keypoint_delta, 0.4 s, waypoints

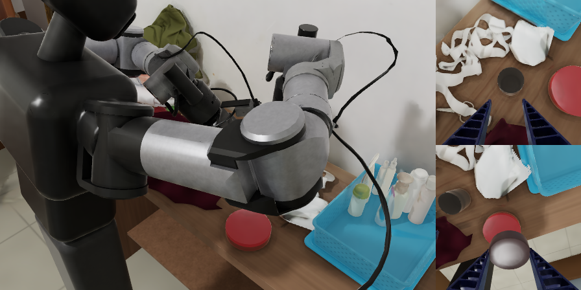R 135 608 628, 0 100 1, 44 1 -90, 53. L 67 675 774, 64 76 -9, -14 0 -99, 44. Camera 790, 0 64 77, 100 0 0

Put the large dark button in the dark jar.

R499501500517500462481499535 L494528586488523544446526534
